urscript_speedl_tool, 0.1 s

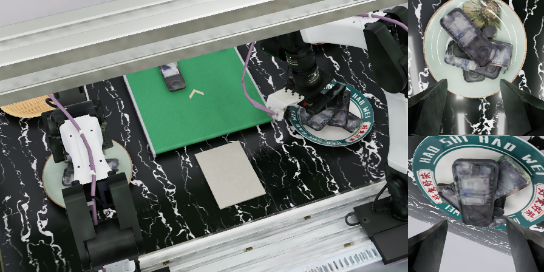R 276 1118 955, 28 95 -9, -65 26 71, 67. L -254 1062 774, -19 83 53, 94 0 34, 64. Camera 1198, 0 80 61, 100 0 0

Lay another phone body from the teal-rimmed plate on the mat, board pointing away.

speedl(in_tool([0.000, -0.001, 0.005, -0.05, 0.00, -0.01]), a=5) # right
rq_move(56) # right
speedl(in_tool([0.000, 0.000, 0.000, 0.00, 0.00, 0.00]), a=5) # left
rq_move(66) # left
